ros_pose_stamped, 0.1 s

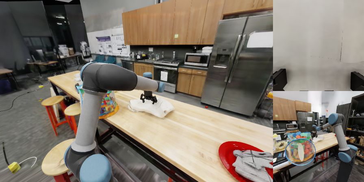R 662 64 29, 0 0 -100, 2 -100 0, 85. Camera -133 -303 588, 77 47 -43, 50 -87 -6
pose: {position: {x: 0.6617, y: 0.0644, z: 0.0290}, orientation: {x: 1.000, y: 0.008, z: 0.001, w: 0.001}}
gripper: {position: 0.0849}

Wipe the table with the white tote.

pose: {position: {x: 0.6634, y: 0.0903, z: 0.0250}, orientation: {x: 1.000, y: 0.008, z: -0.003, w: 0.000}}
gripper: {position: 0.0847}
